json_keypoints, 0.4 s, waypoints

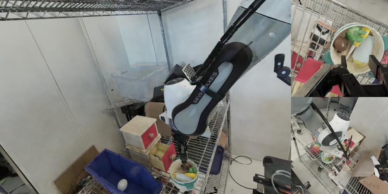R 613 -48 121, 5 3 -100, -48 87 0, 43. Camera 349 346 615, 66 -66 -36, -75 -61 -25
{"arm": {"points": [606.9, -51.3, 240.9, 628.2, -75.9, 121.1, 597.5, -20.5, 121.1]}}

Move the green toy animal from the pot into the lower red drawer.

{"arm": {"points": [592.8, -53.9, 240.2, 610.0, -79.7, 120.1, 573.6, -28.2, 120.4]}}
